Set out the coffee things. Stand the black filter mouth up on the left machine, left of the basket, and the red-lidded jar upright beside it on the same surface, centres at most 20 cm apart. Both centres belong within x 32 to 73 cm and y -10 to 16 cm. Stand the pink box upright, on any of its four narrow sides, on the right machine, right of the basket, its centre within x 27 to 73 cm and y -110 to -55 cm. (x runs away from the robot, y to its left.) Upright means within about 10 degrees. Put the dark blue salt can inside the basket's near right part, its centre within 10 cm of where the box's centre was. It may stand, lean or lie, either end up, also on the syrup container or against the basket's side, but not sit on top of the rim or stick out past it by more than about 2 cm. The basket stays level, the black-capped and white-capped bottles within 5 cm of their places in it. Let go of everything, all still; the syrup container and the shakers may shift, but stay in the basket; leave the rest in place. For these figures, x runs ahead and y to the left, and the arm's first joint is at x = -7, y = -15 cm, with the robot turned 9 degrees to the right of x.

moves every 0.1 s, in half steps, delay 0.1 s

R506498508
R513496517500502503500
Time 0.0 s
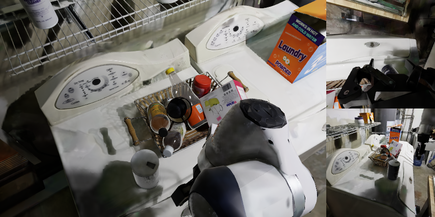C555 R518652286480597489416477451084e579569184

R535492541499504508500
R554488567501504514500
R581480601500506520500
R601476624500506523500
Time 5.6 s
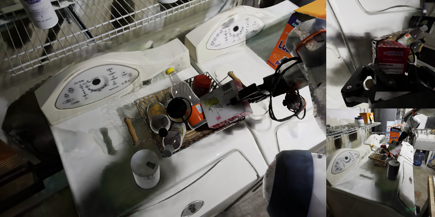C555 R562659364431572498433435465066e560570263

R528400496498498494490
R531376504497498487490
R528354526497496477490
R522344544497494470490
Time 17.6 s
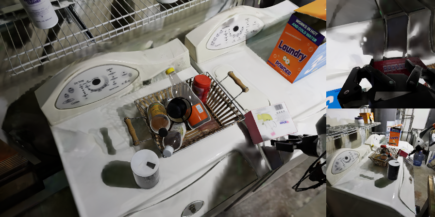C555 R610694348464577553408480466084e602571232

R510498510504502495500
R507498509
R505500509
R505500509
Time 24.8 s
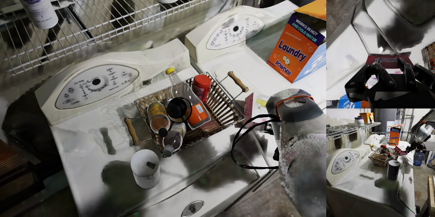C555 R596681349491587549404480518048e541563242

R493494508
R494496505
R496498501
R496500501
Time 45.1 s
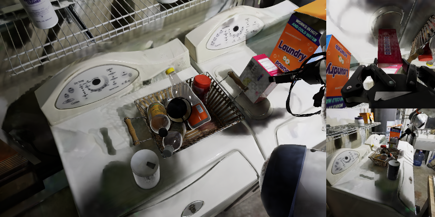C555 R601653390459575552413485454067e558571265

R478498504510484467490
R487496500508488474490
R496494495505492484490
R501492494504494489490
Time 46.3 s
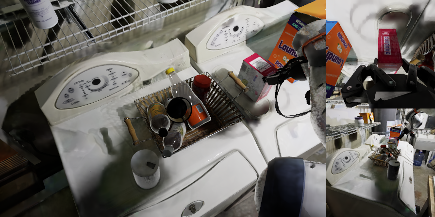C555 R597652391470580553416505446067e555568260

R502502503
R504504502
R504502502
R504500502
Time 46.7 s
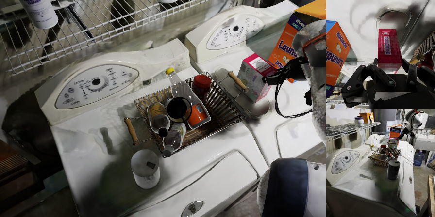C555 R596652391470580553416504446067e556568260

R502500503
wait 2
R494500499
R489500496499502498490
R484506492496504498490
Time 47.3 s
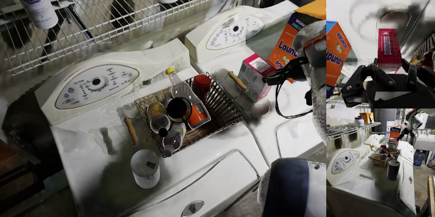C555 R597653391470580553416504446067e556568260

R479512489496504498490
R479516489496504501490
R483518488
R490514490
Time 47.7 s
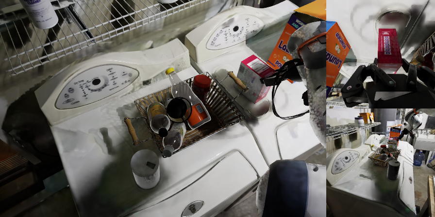C555 R595654391472581552416505446067e555568259

R494508492
R492506493
R492506493
R492504493498504501517
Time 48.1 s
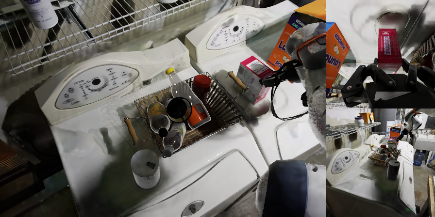C555 R595654391472581551416505446067e555568259

R494504495498504501517
R494502495498502501517
R499502496500502500517
R503500498500500500510
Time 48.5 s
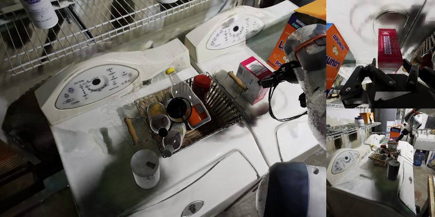C555 R593655390472581552415504447078e555568259

R505498496
R506498498
R503498498
hold
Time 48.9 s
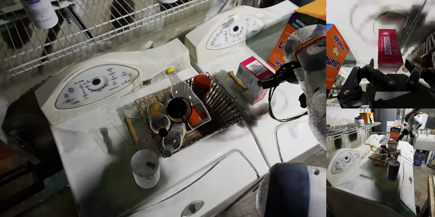C555 R594655390472581552415504448084e555567259

hold
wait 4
R500488500
R500476500
R498450501499500498500
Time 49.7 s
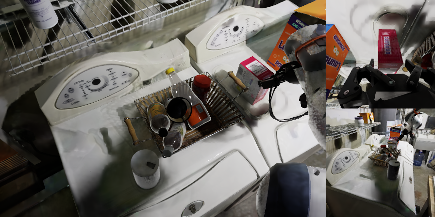C555 R594655390472581552415504447084e555567258

R494426502497504500500
R479422506491512502500
R465428507487520503500
R441454508477536503500
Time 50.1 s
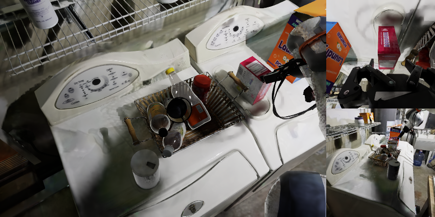C555 R593646389474582550414504449084e556565254

R422474510468548502500
R400488515460560501500
R388494519456570499500
R380494522452576497500
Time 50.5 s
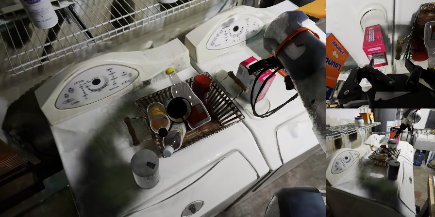C555 R580642389481589541405493470084e553564252

R380496525448578495500
R377496527447580490500e398572590
R372500531446578486500e405590606
R376506533451572485500
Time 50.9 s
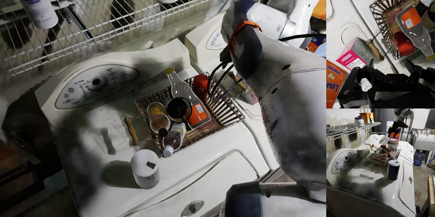C555 R558641388488597521401486508084e542569257

R385514534455566487500
R417534534461556489500
R439550532468546492500
R468558530478532494500
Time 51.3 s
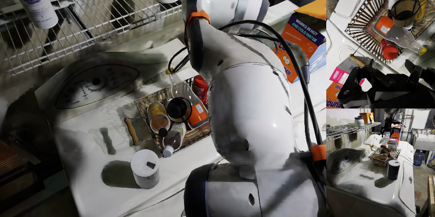C555 R541640389495600501409495541084e533579268

R484556528485522497500
R490542523490514497500
R489528519493508501500
R488518517496506501500
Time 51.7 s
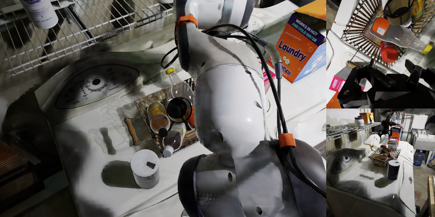C555 R539646390498600495413501550084e532585274

R487516515
R487516515
R487520513
R490518513
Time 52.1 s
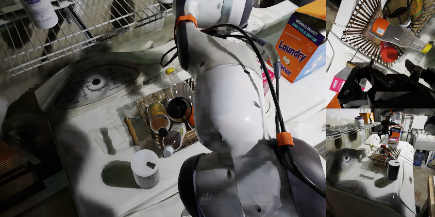C555 R538646391497600494414501551084e532586276

R494514512
R496506508
R498500504
R499494498
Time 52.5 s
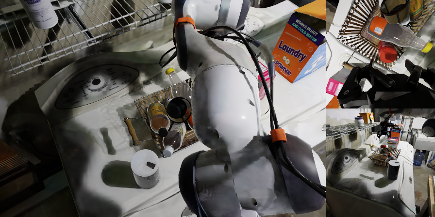C555 R538649392497600493415501552084e532589278

R499494498
R500496497
R502496496
R502498496
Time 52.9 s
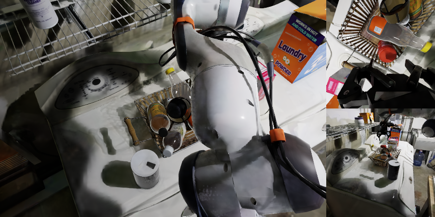C555 R537648393497600493415501552084e532589278

R501498494
R499498496
R499498496
R499498496
R499506496
R499516496
R496540495499498498500
R494562495498498497500
R492576499
R494584502501498494500
R498582504501498494500
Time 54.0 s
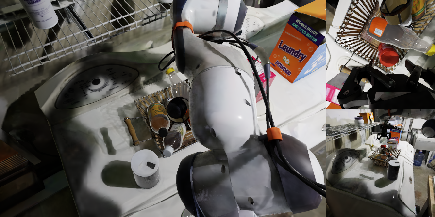C555 R537654391497600491415503553084e531589278

R501578504504496495500
R502560506505496496500
R501546507504496499500
R499530506504496499500
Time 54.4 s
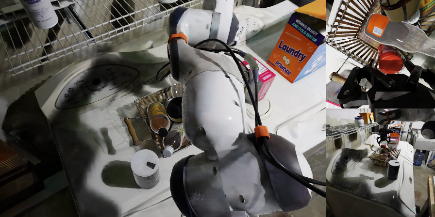C555 R537664390499599490415505553084e528591278

R501518507504496499500
R502514509504496499500
R500512510504494499500
R500510510504494499460
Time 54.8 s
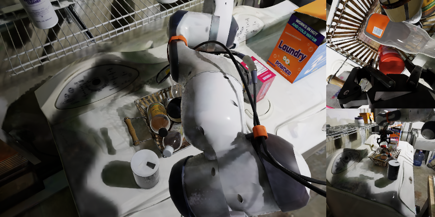C555 R537666390499599489416505553084e528591278

R500508510504496499460
R501508507503496498460
R501506504503498498460
R502506503502498499460
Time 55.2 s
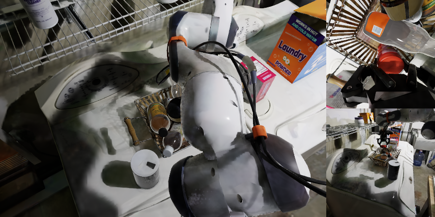C555 R536666391499600491415504552066e528591278

R502506503502498499460
R504494505502498499460
R508484507
R514456512
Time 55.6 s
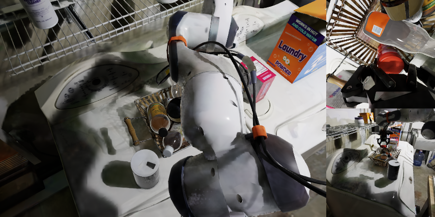C555 R536666391499600491415504552066e528591278

R522426516
R525398519502496499490
R527380515502494499490
R516364505504482499490
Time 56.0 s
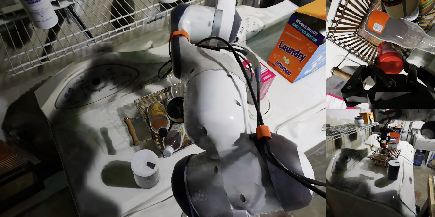C555 R538659393499600493414503551066e530590278

R505356496507470499490
R491354482513458500490
R479354470514448499490e524432443
R477370464514450499490e522430437
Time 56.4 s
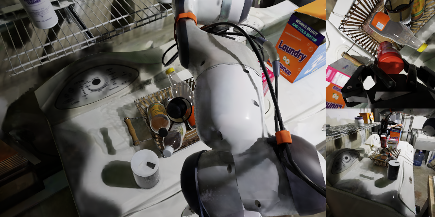C555 R538641395498600499407499538066e533587277

R476388463513454500490
R481420469511466501490
R489448476508476501490
R497472482504486499490
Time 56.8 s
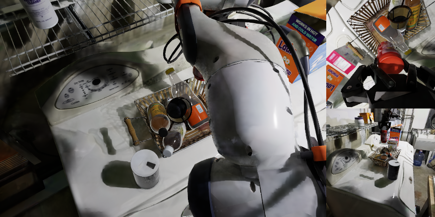C555 R534625391497600506401496517066e535580270

R503486488502492499490
R505490491
R508490494
R508488494
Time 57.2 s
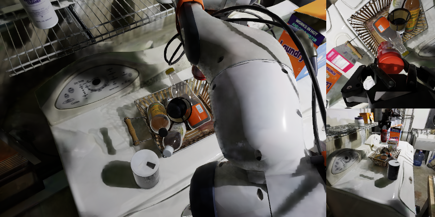C555 R533625390496600506401495513066e536578268

R508486494
R505486494
R504488495
R502494496
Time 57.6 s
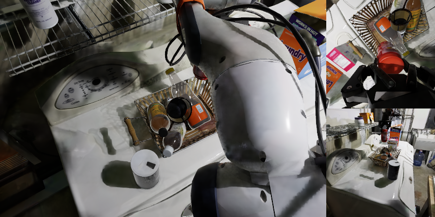C555 R534623390497600507401496512066e536577267

hold
hold
R498504501
hold
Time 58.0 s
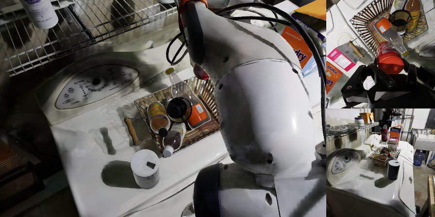C555 R534623389497600507401496512066e537576267

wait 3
R496492498
R489484493
R465478474502488499490
R443472456503476500490
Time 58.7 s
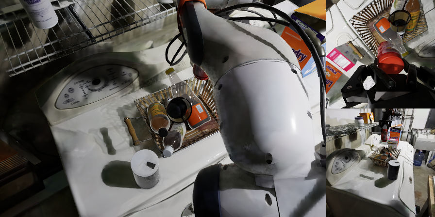C555 R533622389497600507401496511066e536576266

R409476429504454502490
R386482406505438506490
R371492390505424509490
R364498377503418510490
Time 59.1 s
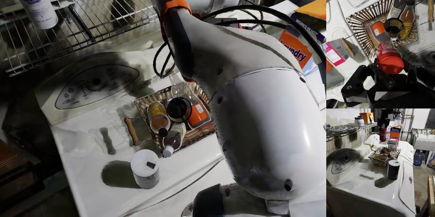C555 R519619381497600509401498489066e536571258

R363502373504414512490
R365502372504412512490
R368502372504412512490
R369500374504412512490
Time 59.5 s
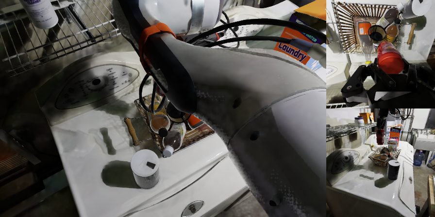C555 R496619364491599509414497448066e541564246

R370500378506414511490
R372500381507414509490
R374512387506416508490
R378524392508416507490
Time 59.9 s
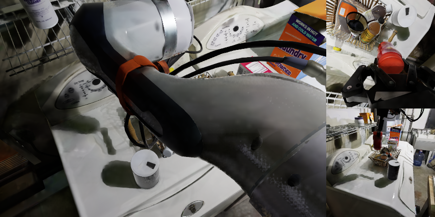C555 R474619346484598506445496416066e546561239

R394552410506426505490
R408578424505436506490
R433614443502450506490
R451640460499462506490
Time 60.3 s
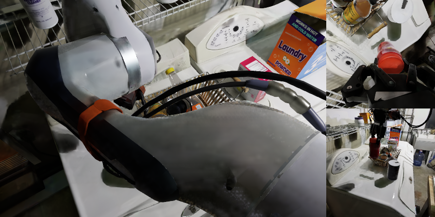C555 R456626331481598503481499402066e545561236

R468656475499474506490
R475664484499480506490
R481650492498486504490
R485634497498490504490
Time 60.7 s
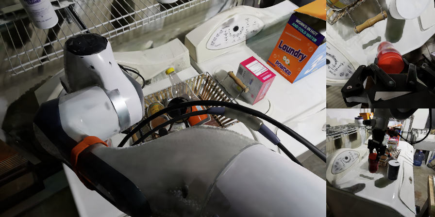C555 R450649325480598501497500400066e542561236

R490604503498496504490
R495580509
R497554512
R498536514496502505490
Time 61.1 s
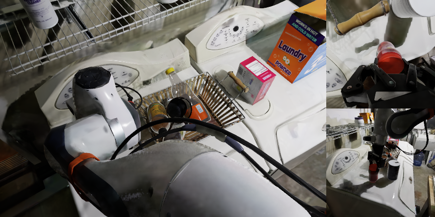C555 R448666323480598500501500400066e536563237

R499520516496502505490e493506513
R499510516496502505490e497504512
R502504516498504504490
R505502519
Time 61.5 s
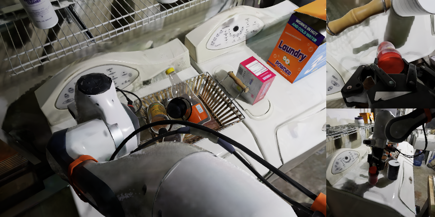C555 R448669323479598500501500400066e535564238

R506500518498504504518
R508498517498504504518
R505498514497502502518
R502498509498502501513
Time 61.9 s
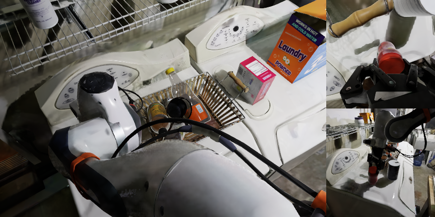C555 R448669324479598500500500400075e535564239

hold
hold
hold
hold
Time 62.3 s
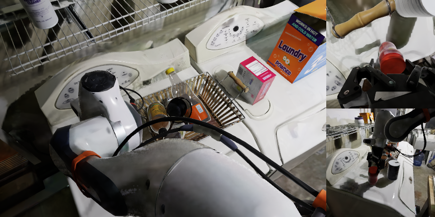C555 R448669325478598500500500400084e535564239

hold
hold
hold
hold
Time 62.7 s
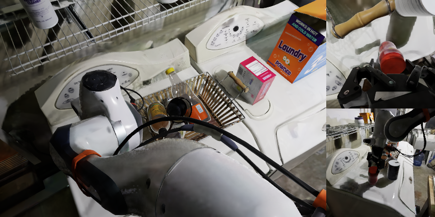C555 R448668325478597500499500400084e535564239

R503494500
R504484499
R510460500
R519438498500498497500
R529430492504492489500
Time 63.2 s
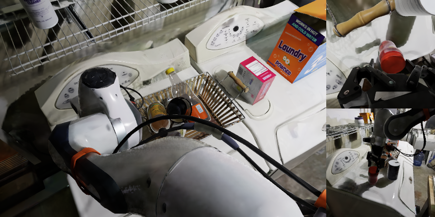C555 R448666325478597499500499400084e536563239

R539430488508488484500
R544448476514482472500
R547468466519476462500
R547482453526466452500
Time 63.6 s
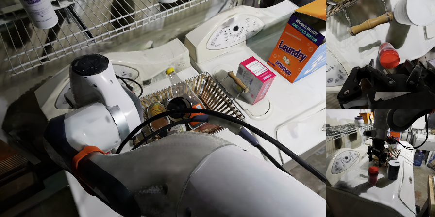C555 R453657324486599501508502400084e539562237

R548488448530460444500
R551488442533456439500
R556488441535456437500
R562486439536454439500
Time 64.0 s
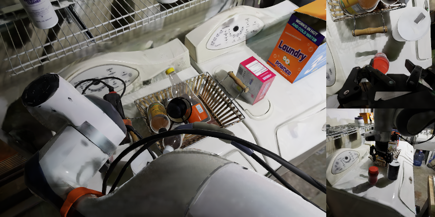C555 R459656317513598514532510406084e541561234

R566486438536454442500
R569484436534454443500
R572484434534454443500
R567484440532456450500
